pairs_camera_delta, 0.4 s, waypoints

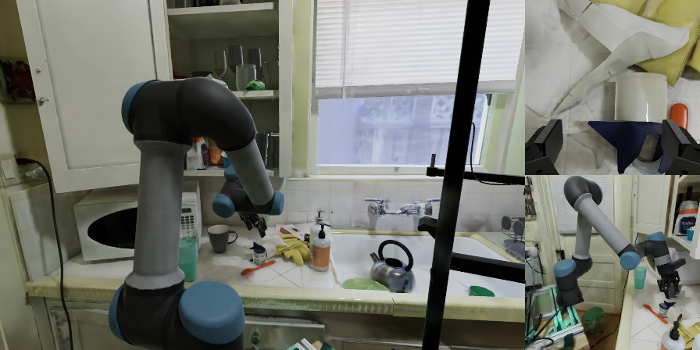R -26 227 1070, 25 82 51, 68 23 -70, 71. Camera 573, -2 -98 -22

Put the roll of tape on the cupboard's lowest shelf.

position x=+32 y=+15 z=-1 rotation rx=-1.0 ry=-3.1 rz=-6.4 grip=+1
